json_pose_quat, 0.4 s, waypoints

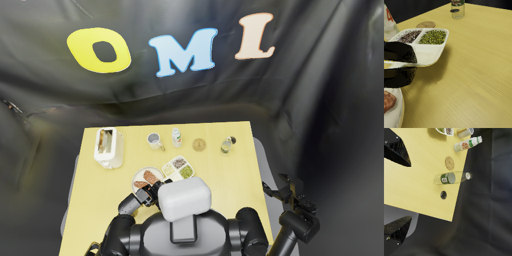R 270 -442 247, 77 31 -56, 37 -93 -1, 92. L 320 94 68, 46 -49 -74, -47 58 -67, 6. Camera -26 -30 1389, 47 -2 -88, -5 -100 -1
{"right": {"position": [0.270, -0.442, 0.247], "rotation": [0.093, -0.868, -0.167, -0.459], "gripper": 0.092}, "left": {"position": [0.320, 0.094, 0.068], "rotation": [0.141, -0.320, 0.877, -0.328], "gripper": 0.006}}

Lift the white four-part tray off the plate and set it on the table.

{"left": {"position": [0.328, 0.057, 0.069], "rotation": [0.151, -0.339, 0.869, -0.327], "gripper": 0.000}}
